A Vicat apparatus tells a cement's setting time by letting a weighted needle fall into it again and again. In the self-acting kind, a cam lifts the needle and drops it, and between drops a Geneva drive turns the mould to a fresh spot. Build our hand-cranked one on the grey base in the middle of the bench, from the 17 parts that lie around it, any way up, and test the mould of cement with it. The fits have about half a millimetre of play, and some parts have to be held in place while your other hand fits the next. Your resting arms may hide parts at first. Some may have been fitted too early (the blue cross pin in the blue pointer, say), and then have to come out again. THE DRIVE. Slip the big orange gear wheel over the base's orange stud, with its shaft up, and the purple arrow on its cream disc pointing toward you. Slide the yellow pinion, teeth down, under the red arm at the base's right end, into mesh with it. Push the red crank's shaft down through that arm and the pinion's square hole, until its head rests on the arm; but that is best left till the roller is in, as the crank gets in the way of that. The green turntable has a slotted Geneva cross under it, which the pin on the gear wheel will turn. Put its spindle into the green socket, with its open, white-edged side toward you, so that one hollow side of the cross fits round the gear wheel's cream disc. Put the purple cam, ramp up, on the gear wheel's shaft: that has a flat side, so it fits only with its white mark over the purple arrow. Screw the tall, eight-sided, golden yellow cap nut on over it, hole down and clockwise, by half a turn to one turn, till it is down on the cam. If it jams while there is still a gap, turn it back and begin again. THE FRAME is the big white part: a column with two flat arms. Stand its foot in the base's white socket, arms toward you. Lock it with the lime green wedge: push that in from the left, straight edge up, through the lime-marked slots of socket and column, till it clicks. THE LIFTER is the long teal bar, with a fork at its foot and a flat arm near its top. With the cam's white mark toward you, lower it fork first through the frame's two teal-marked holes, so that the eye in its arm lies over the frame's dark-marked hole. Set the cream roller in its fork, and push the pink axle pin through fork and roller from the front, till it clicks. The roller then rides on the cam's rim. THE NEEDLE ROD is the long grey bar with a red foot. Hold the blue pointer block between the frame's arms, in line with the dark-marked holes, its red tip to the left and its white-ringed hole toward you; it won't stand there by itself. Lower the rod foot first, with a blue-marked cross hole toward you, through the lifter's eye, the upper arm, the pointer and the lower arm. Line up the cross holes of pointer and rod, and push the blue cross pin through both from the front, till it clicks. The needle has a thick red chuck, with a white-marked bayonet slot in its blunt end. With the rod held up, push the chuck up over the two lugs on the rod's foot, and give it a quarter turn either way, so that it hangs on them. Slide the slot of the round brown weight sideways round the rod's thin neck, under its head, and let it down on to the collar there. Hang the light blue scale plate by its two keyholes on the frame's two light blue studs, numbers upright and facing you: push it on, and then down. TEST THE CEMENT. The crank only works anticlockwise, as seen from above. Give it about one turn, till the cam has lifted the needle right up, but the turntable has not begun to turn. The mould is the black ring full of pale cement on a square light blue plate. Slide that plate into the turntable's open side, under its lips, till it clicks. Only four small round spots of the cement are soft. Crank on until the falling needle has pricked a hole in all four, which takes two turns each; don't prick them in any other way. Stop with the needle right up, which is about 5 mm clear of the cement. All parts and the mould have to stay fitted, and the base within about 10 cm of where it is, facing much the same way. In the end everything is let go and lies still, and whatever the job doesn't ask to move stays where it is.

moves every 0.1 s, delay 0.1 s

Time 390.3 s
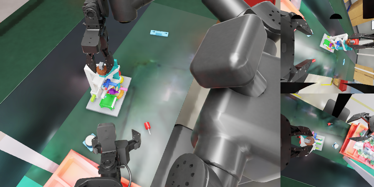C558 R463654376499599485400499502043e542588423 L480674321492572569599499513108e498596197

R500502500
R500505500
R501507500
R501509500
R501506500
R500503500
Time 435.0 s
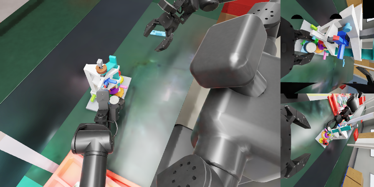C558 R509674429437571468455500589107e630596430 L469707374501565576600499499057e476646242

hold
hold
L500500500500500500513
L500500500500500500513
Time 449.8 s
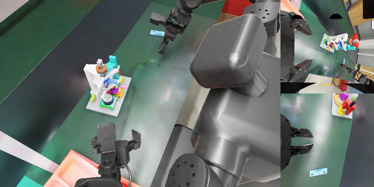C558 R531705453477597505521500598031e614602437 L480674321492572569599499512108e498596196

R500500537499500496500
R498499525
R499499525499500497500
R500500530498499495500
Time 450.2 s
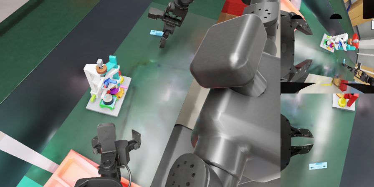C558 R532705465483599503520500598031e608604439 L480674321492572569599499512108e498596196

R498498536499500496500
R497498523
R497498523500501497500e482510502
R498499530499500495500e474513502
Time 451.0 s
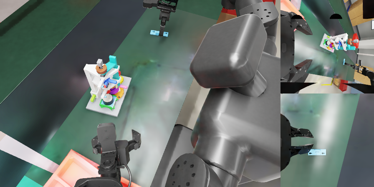C558 R532705489495600501519500598031e591610440 L480674321492572569599499512108e498596196

R497500525499500496500
R497500520
R497500513
R498503509
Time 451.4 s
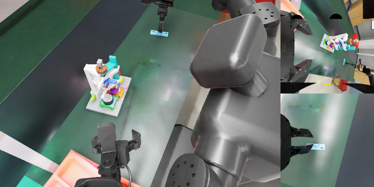C558 R532705497498600500519500598031e582611440 L480674321492572569599499512108e498596196

R496505507500500499500
R496506506
R496505505
R498505505
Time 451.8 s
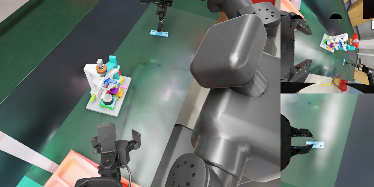C558 R531707501499600500519500598031e578613439 L480674321492572569599499512108e498596196

R498505504
R498505504
R497504503
R498503501
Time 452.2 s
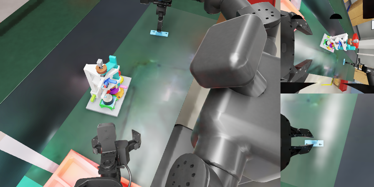C558 R531709503499600500519500598031e575614438 L480674321492572569599499512108e498596196

R499501499
hold
hold
hold
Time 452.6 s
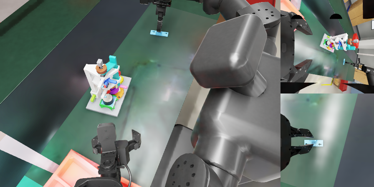C558 R531709503499600500519500598031e574614438 L480674321492572569599499512108e498596196

hold
R500507499
R500513499
R499514498
R498511498
R498508499499500500500
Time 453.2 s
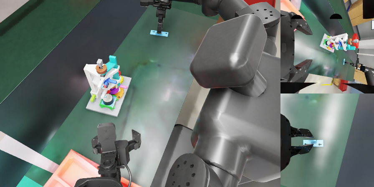C558 R531713503500600500519500598031e573616438 L480674321492572569599499512108e498596196

R498508498e491505497
R498508499
R499508499
R498508499
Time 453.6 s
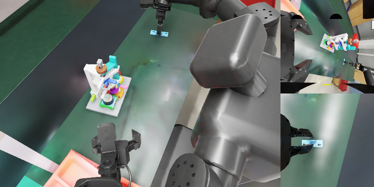C558 R531717503500600500519500598031e570618436 L480674321492572569599499512108e498596196

R498505499
R498502498
R498501499
hold
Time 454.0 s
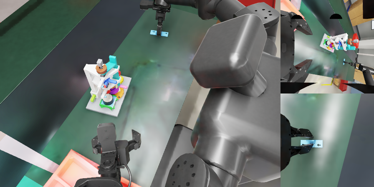C558 R531718503500600500519500598031e569619436 L480674321492572569599499512108e498596196

hold
R498500498
R498500499
hold
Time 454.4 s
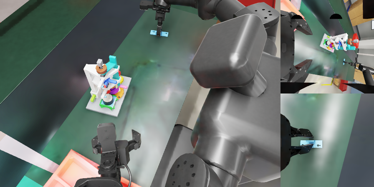C558 R531718502500600499519501598031e569619436 L480674321492572569599499512108e498596196

hold
R499500499500500500469
R499500499500500500469
R500500500500500500477
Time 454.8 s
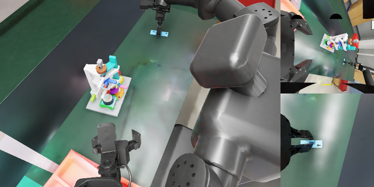C558 R531718502500600499519501598014e569619436 L480674321492572569599499512108e498596196

R501500501500500500495
R501500501500500500494
R500500500500500500494
R500490498
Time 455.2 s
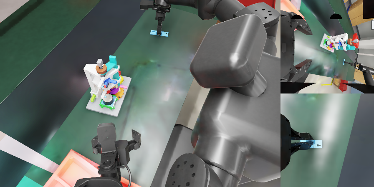C558 R531718502499600499519501598006e570618436 L480674321492572569599499512108e498596196

R501480497
R501474498
R502474498
R500484499
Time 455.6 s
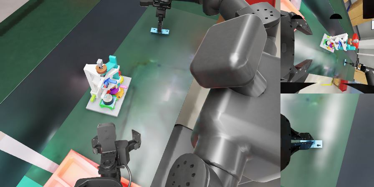C558 R531710500500600499519501598006e574615438 L480674321492572569599499512108e498596196

R500494501
hold
hold
R499495486500500504494
R497490472500499508494
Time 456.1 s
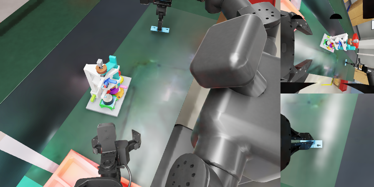C558 R531708499499600499519501598006e578613439 L480674321492572569599499512108e498596196

R497486466500498510494
R498491477500498507494
R498491477500498506494
R496490471500498509494
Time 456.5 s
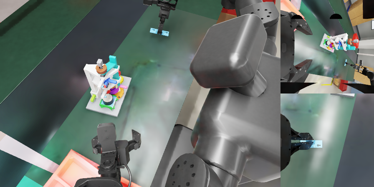C558 R529704487486599500517503599006e596608440 L480674321492572569599499512108e498596196

R497487467500497510494
R501492479500498506494
R499492477500498506494
R496490471500498509494
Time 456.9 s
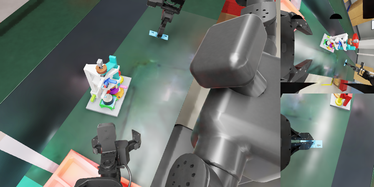C558 R527700476474597499513505599006e608604439 L480674321492572569599499512108e498596196

R498488467500498510494
R501493478500499506494
R501494477500499505494
R497491470500498508494
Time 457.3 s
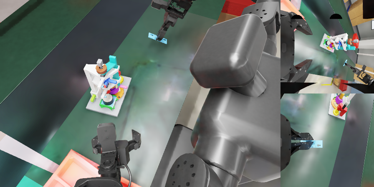C558 R525695465463593499511506599006e618599435 L480674321492572569599499512108e498596196

R499489465499498509494
R501494477500499506494
R500494477500499506494
R498491470500498508494
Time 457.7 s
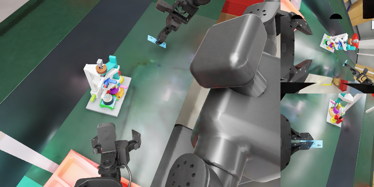C558 R524692455454589498508507599006e625594432 L480674321492572569599499512108e498596196

R499489465499498509494
R500494476499499506494
R500494477500499506494e509487492
R497490471500498509494e511485489
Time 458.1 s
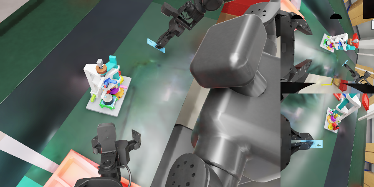C558 R522687442442582496504508600006e632590427 L480674321492572569599499512108e498596196

R499490465500497509494
R501495477500499505494
R499494476499499505494
R495491471500498509494
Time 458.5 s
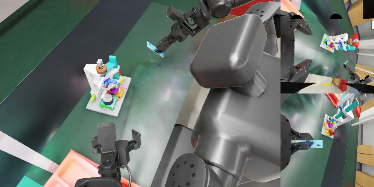C558 R521683431434575494500508600006e636586424 L480674321492572569599499512108e498596196

R496490465500498510494
R500495476499499505494
R495497477499499506494
R487494473500498509494
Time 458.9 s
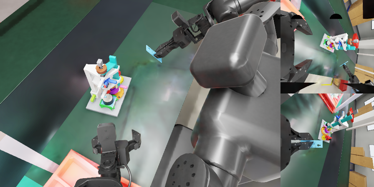C558 R518679421425566494497507600006e638586422 L480674321492572569599499512108e498596196

R487496464499497509494
R492498476499498506494
R490499477499499506494
R483497474500499508494
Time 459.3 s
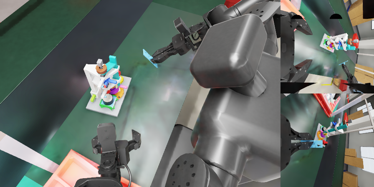C558 R513677411419557492494506600006e636589424 L480674321492572569599499512108e498596196

R481498464498497509494
R488499476499497506494
R488500476499498506494
R483498474500499509494
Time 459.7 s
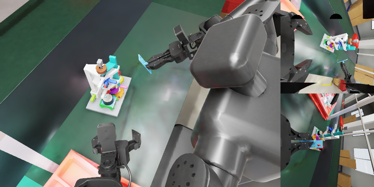C558 R508676401414549489491506599006e631595428 L480674321492572569599499512108e498596196

R482498465499497509494
R489500477499498505494
R488499477499498506494
R483498474500498509494
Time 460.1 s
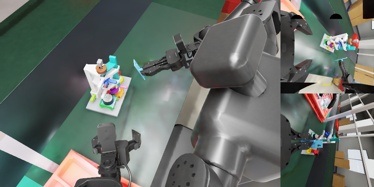C558 R501674390408538488488504599006e621604434 L480674321492572569599499512108e498596196

R481498466499497510494
R488500477499498506494
R488500476499497506494
R484498473500498508494
